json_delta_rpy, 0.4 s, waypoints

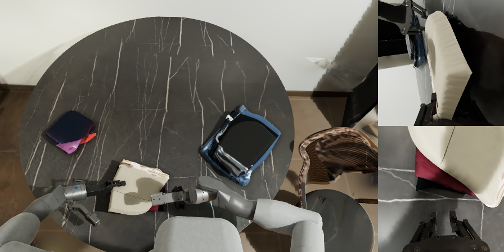R 326 98 32, 14 42 -90, 94 23 25, 23. L 354 307 60, 35 -86 -36, -19 32 -93, 33. Camera 19 34 1240, 47 2 -88, 8 -100 2

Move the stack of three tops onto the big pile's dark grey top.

{"right": {"position": {"x": 0.2, "y": -0.1, "z": -0.4}, "rotation": {"roll": 0.1, "pitch": 0.1, "yaw": 0.0}, "grip": 0.32}, "left": {"position": {"x": 4.0, "y": -1.6, "z": 6.7}, "rotation": {"roll": 0.4, "pitch": 2.1, "yaw": -0.1}, "grip": 0.37}}
